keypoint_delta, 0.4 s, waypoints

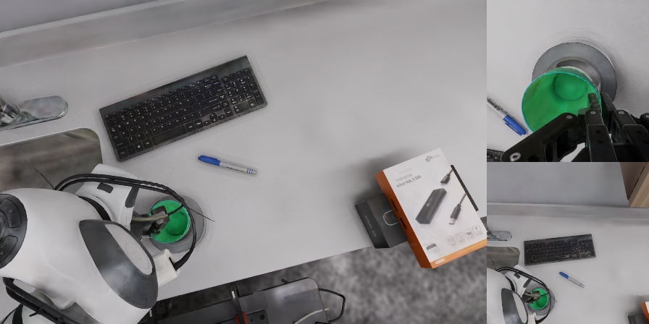R -169 644 44, 15 99 7, -89 17 -42, 4. Camera 758, 0 97 26, 100 0 0

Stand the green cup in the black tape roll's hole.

R500524501495501499503500503
